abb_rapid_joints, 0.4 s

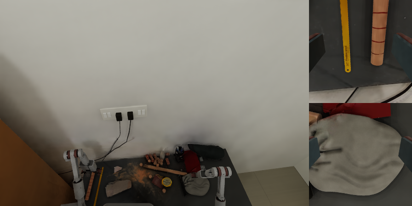R joints 113 -71 -82 -118 22 125 1, 394 -408 95, 29 -1 -96, 2 -100 2, 78. L joints 56 90 82 105 6 -139 11, 397 333 88, -1 0 -100, 0 100 0, 68. Camera -46 -63 1275, 70 -2 -72, 0 -100 2
T_ROB_R: MoveAbsJ [112.8,-70.8,-81.6,-118.5,21.5,125.5,1.1], vmax, fine, tool0;
T_ROB_R: g_MoveTo 78.2;
T_ROB_L: MoveAbsJ [55.6,89.9,82.4,104.6,6.2,-139.3,11.2], vmax, fine, tool0;
T_ROB_L: g_MoveTo 68.4;

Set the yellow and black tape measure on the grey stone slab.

T_ROB_L: MoveAbsJ [53.0,88.1,81.4,106.0,5.6,-142.7,12.7], vmax, fine, tool0;
T_ROB_L: g_MoveTo 78.0;
